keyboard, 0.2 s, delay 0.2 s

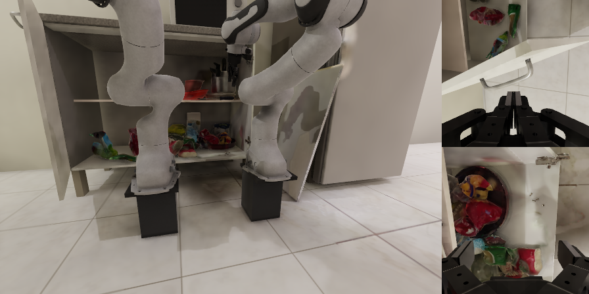R 61 -99 1094, -9 93 36, 20 37 -91, 85. L -632 -385 602, -11 87 49, 18 50 -85, 1. Camera 353, 0 25 97, 100 0 0

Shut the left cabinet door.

L> f7 w1 x1
